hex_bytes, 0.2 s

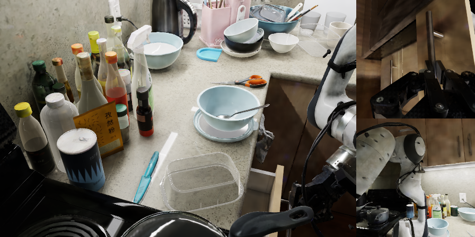R 284 675 446, -66 66 -35, -75 -60 28, 13. Camera 593, 0 61 79, 100 0 0

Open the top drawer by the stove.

8307617B485A7FA833FFF
